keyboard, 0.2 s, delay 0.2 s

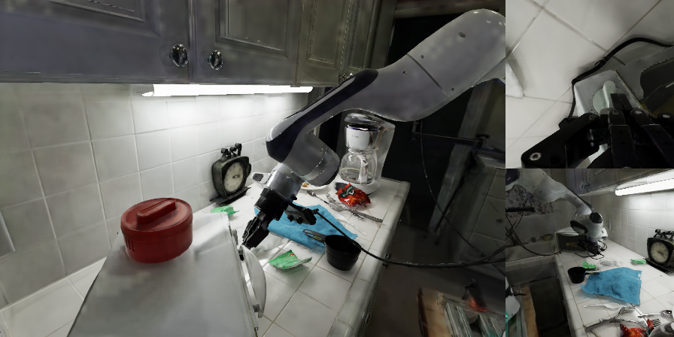R -13 402 496, -51 73 -46, 19 -43 -88, 0. Camera 489, 1 34 94, 100 -4 0

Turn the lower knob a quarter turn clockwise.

> d4 r1 s1
